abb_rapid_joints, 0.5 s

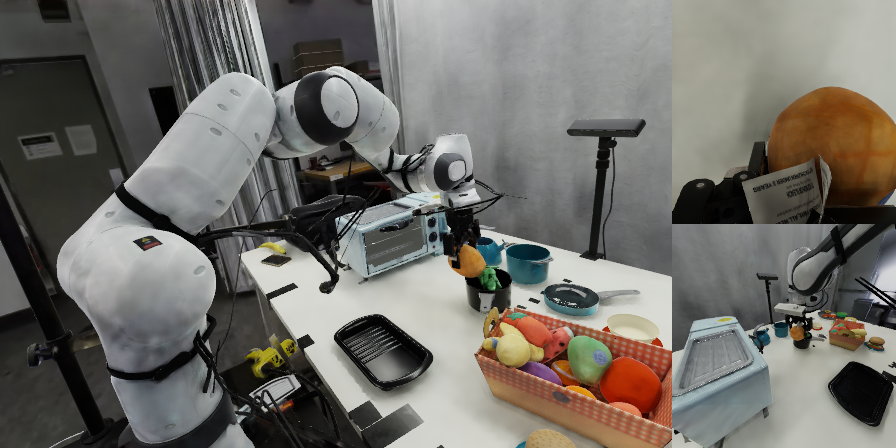R joints 22 51 -11 -77 5 126 90, 712 165 116, -1 -6 -100, 98 22 -2, 87. Camera 65 -426 554, 41 86 -31, 86 -48 -18
MoveAbsJ [21.5,51.0,-10.6,-76.6,5.1,126.2,89.8], vmax, fine, tool0;
g_MoveTo 87.1;

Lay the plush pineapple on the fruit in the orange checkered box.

MoveAbsJ [20.1,50.1,-8.9,-78.4,5.8,128.9,87.9], vmax, fine, tool0;
